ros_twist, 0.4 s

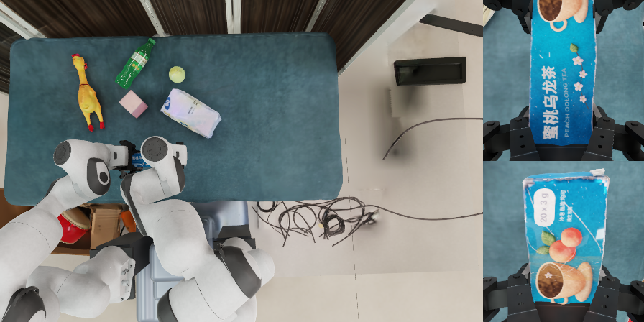R 393 -5 142, 0 17 -98, -100 3 0, 48. L 396 88 138, -2 -34 -94, -100 3 1, 47. Camera 279 -285 1315, 8 -1 -100, -7 -100 1

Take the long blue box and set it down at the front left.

right_twist: {linear: {x: 0.000, y: -0.004, z: 0.021}, angular: {x: 0.00, y: 0.00, z: 0.00}}
right_gripper: {position: 0.085}
left_twist: {linear: {x: 0.002, y: 0.003, z: 0.003}, angular: {x: 0.00, y: 0.00, z: 0.01}}
left_gripper: {position: 0.046}
